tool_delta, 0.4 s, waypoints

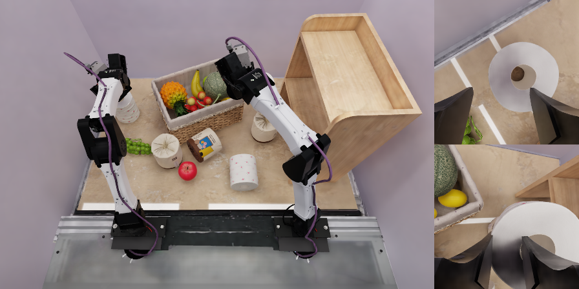R 113 640 590, 27 54 80, 93 -37 -7, 31. L -439 783 657, -63 69 36, 50 0 86, 70. Camera 945, 0 88 48, 100 0 0

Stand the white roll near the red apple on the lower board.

R550524508469519525469 L503496501501500500501
